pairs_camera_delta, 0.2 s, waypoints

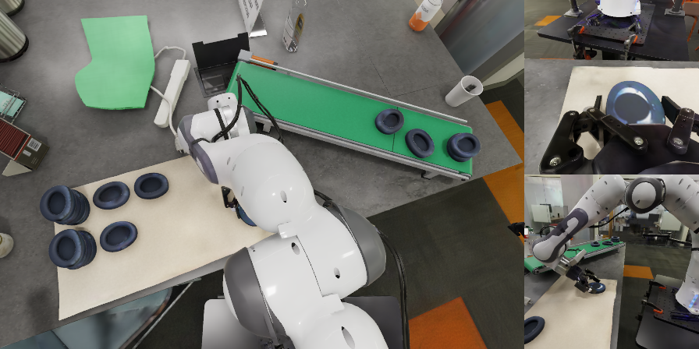R -25 115 804, 25 93 26, -94 30 -18, 88. Camera 818, 9 -32 -94

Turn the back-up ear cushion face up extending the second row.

position x=+0 y=+2 z=+1 rotation rx=+0.7 ry=-0.5 rz=+0.7 grip=+1
